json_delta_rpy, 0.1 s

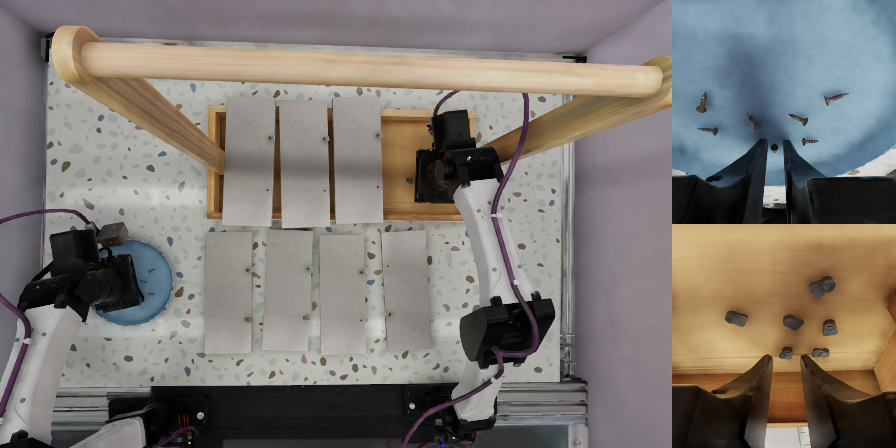R 438 -260 25, 4 0 -100, -8 -100 0, 22. L 245 348 16, -3 -1 -100, 17 -98 0, 15. Camera 378 -20 900, 1 -6 -100, -2 -100 5

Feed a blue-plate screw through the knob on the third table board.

{"right": {"position": {"x": 0.5, "y": -0.5, "z": 0.1}}}
